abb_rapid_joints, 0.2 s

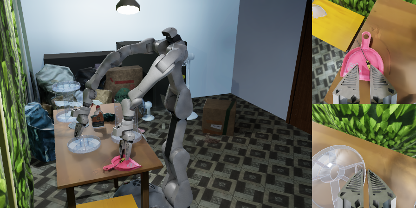R joints 10 -17 -134 -50 124 -25 -6, 545 -139 24, 39 14 -91, 33 -94 0, 16. L joints -30 53 147 -107 -153 -1 43, 323 312 50, 17 12 -98, 38 -93 -5, 41. Base. Camera 770 1783 957, -39 -86 -34, -91 41 0
T_ROB_R: MoveAbsJ [10.2,-16.6,-133.6,-49.6,123.8,-24.7,-6.1], vmax, fine, tool0;
T_ROB_R: g_MoveTo 16.3;
T_ROB_L: MoveAbsJ [-29.7,52.7,146.8,-107.1,-152.5,-0.6,43.2], vmax, fine, tool0;
T_ROB_L: g_MoveTo 41.2;
Set_base [0.0,0.0,0.0];

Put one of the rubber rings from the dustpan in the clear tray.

T_ROB_R: g_MoveTo 17.6;
T_ROB_L: MoveAbsJ [-31.3,52.3,148.4,-102.3,-149.3,10.1,38.4], vmax, fine, tool0;
T_ROB_L: g_MoveTo 45.7;
Set_base [-0.2,0.1,0.0];
